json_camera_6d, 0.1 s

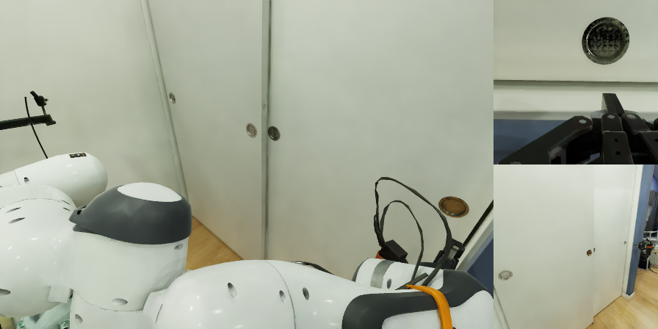R 467 181 577, 74 -39 54, -3 -83 -56, 0. Camera 511, -2 -83 -56
{"arm": {"position": [0.467, 0.181, 0.577], "rotation": [-0.669, -0.400, 0.626, -0.027, -0.829, -0.558], "gripper": 0.000}}

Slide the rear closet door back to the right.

{"arm": {"position": [0.448, 0.160, 0.588], "rotation": [-0.704, -0.386, 0.597, -0.018, -0.830, -0.558], "gripper": 0.000}}
